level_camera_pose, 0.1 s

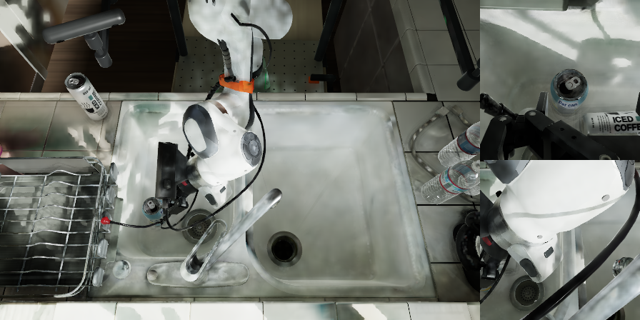R -207 833 281, -67 74 -3, -3 1 100, 88. Camera 839, 0 91 41, 100 0 0
R448708320433574497497501600088

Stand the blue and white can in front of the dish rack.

R446714317435576500499500600088
